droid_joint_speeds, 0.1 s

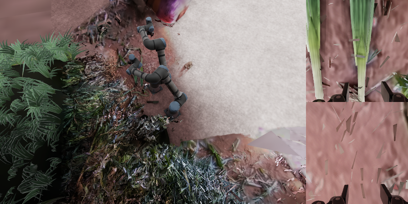R joints -197 -138 -57 -76 90 -164, -351 -933 152, 0 1 -100, 84 -54 0, 51. L joints -162 -140 -65 -48 76 -142, 75 -663 125, -14 -35 -93, 93 -37 0, 51. Camera 555 643 1993, -20 -33 -92, -85 52 0

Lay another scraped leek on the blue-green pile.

[0.00, 0.00, 0.00, 0.00, 0.00, 0.00, 0.42, 0.00, 0.01, -0.03, 0.01, 0.00, 0.00, 0.42]
